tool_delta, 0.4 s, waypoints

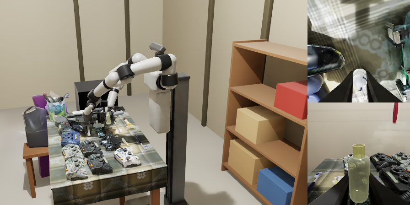R -274 712 1647, 34 -17 -92, -94 1 -35, 24. L -402 810 1672, 0 100 1, 100 0 6, 17. Base. Camera 830, 0 34 94, 100 0 0

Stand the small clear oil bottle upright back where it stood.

R500500500500500500488 L501500502500500500516 B500500500
